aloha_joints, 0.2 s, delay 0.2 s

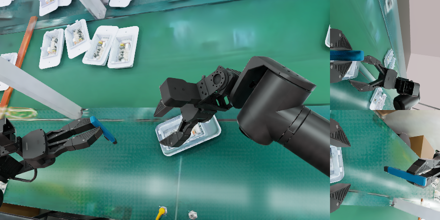R joints -35 -45 51 -115 -21 25 64, 334 32 101, -24 76 -61, 95 32 3, 71. L joints 48 43 32 -138 44 19 -45, 311 183 177, 48 -82 -30, -83 -54 15, 20. Camera 156 -204 712, 33 33 -88, 11 -94 -32
[0.846, 0.747, 0.561, -2.404, 0.774, 0.337, -0.787, 0.19, -0.604, -0.786, 0.887, -2.004, -0.362, 0.441, 1.114, 0.66]

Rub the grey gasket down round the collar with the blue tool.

[0.753, 0.804, 0.446, -2.339, 0.732, 0.260, -0.836, 0.00, -0.532, -0.775, 0.847, -1.943, -0.421, 0.335, 1.091, 0.58]
